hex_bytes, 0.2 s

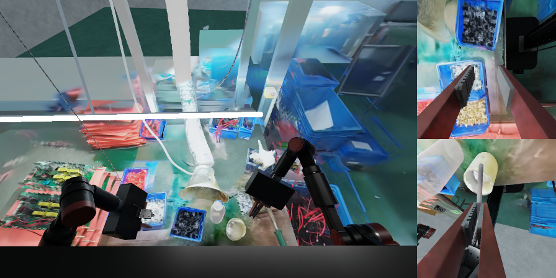R 162 658 186, -44 73 -53, 89 28 -35, 5. L -211 647 159, 31 95 -1, -3 1 -100, 30. Base. Camera 817, 0 77 64, 100 0 0

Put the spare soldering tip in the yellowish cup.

6D76F99B080977690FFFF800800800800800800909800800800
